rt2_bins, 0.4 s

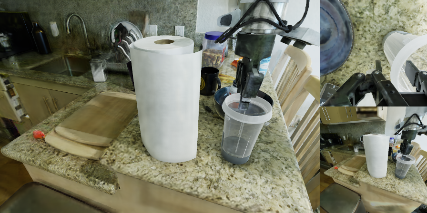R 467 169 137, -7 9 -99, -65 75 11, 42. Camera 272 575 383, 67 -51 -53, -62 -79 -2

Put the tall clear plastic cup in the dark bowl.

0 128 128 128 128 128 128 133
